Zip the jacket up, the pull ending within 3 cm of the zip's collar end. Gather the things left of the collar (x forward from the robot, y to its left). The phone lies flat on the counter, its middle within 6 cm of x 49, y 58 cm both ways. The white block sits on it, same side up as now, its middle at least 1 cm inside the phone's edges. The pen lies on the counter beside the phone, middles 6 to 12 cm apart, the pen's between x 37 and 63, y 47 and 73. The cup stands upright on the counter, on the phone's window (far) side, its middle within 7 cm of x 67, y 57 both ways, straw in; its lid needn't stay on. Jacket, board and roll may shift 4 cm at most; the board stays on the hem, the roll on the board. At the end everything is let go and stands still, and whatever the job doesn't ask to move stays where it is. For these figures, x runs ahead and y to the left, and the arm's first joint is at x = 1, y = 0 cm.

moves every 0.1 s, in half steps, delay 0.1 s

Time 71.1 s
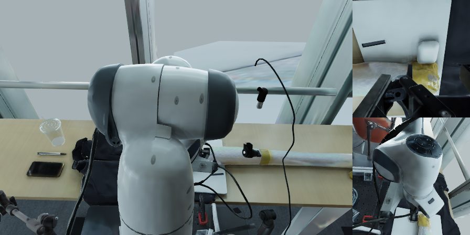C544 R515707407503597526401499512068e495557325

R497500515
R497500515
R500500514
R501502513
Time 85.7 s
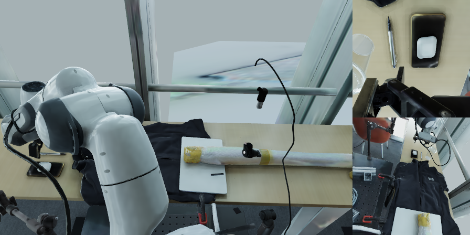C544 R362705418473596501495500400089e458587348

hold
hold
hold
hold
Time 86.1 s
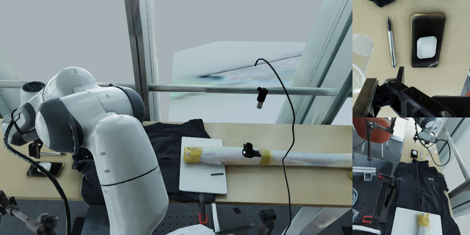C544 R362705418473596501495500400089e458587348

hold
hold
hold
hold
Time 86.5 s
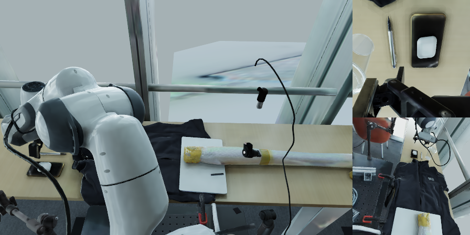C544 R362705418473596501495500400089e458587348

hold
hold
hold
hold
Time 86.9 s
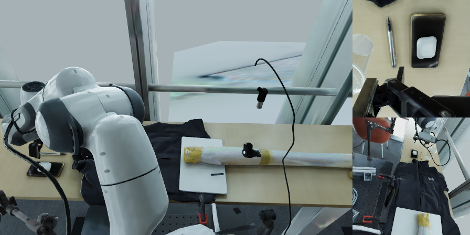C544 R362705418473596501495499400089e458587348

done
